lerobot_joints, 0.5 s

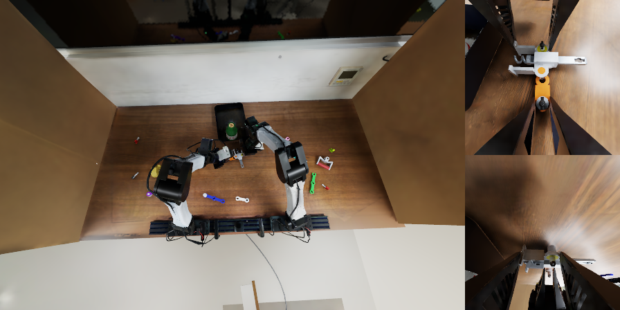R joints 20 130 96 -53 -22 98, 397 -39 28, -9 37 -92, -97 -24 0, 57. L joints -15 113 53 -3 36 52, 354 54 17, 20 -66 -72, -96 -27 -2, 21. Camera 28 26 910, 37 0 -93, -4 -100 -1
{"right_j1.pos": 20.0, "right_j2.pos": 129.9, "right_j3.pos": 95.5, "right_j4.pos": -53.0, "right_j5.pos": -22.2, "right_j6.pos": 98.2, "right_grip.pos": 59, "left_j1.pos": -14.5, "left_j2.pos": 112.9, "left_j3.pos": 53.3, "left_j4.pos": -3.2, "left_j5.pos": 35.9, "left_j6.pos": 52.4, "left_grip.pos": 22}

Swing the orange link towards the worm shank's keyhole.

{"right_j1.pos": 20.1, "right_j2.pos": 129.6, "right_j3.pos": 95.1, "right_j4.pos": -52.6, "right_j5.pos": -22.6, "right_j6.pos": 97.5, "right_grip.pos": 16, "left_j1.pos": -15.5, "left_j2.pos": 114.2, "left_j3.pos": 54.5, "left_j4.pos": -2.4, "left_j5.pos": 36.4, "left_j6.pos": 52.3, "left_grip.pos": 0}
